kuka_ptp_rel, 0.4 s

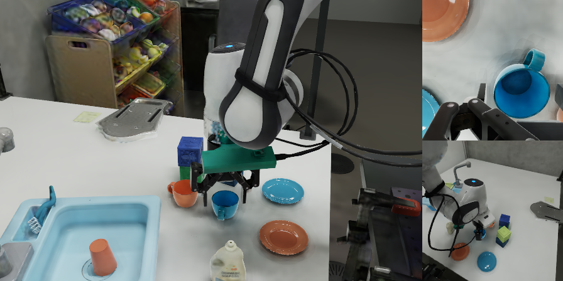R joints -20 44 0 -128 -5 171 54, 481 -163 28, 0 0 -100, 93 38 0, 81. Camera 340 492 569, 22 -84 -50, -97 -25 0

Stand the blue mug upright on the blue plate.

GRIP(80.3)
